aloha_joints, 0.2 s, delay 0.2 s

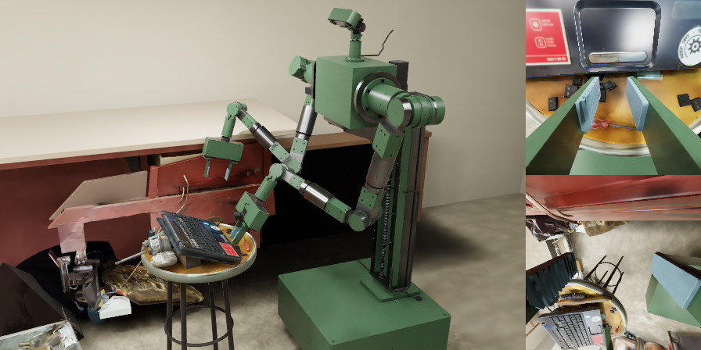R joints 115 -106 -57 -119 -20 117 47, 394 -398 128, 28 1 -96, -96 -3 -28, 86. L joints -92 -108 152 -90 33 86 -59, 436 -4 33, 53 -6 -84, 0 -100 7, 31. Camera 938 1681 909, -32 -88 -34, -94 34 0
[-1.607, -1.887, 2.651, -1.563, 0.572, 1.509, -1.037, 0.36, 2.001, -1.845, -0.990, -2.085, -0.344, 2.038, 0.814, 1.00]

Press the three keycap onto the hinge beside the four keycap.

[-1.599, -1.885, 2.651, -1.529, 0.579, 1.476, -1.057, 0.36, 2.001, -1.845, -0.990, -2.085, -0.344, 2.038, 0.814, 1.00]
